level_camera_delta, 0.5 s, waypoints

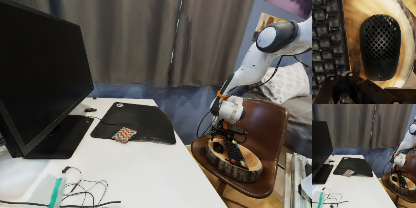R 504 541 793, -4 100 0, -94 -4 33, 84. Camera 398, 4 36 93, 99 -12 0

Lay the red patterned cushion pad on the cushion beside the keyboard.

R371326441500498495504
